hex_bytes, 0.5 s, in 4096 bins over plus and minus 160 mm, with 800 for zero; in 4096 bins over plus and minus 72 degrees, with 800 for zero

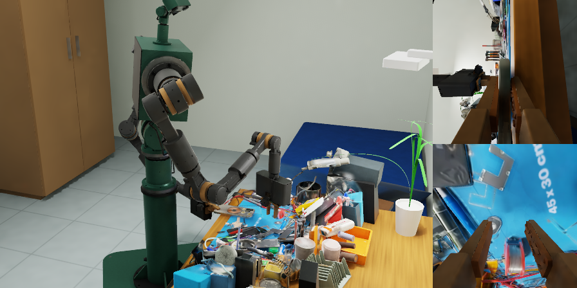R 207 878 1652, -1 100 0, -67 0 74, 27. L 2 912 1744, 62 0 -79, 0 100 0, 8. Base. Head -30 60. Camera 922, 0 34 94, 100 0 0

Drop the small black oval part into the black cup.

7647447CF8007F9ABF9EF800800800800800800FFF800800800800800
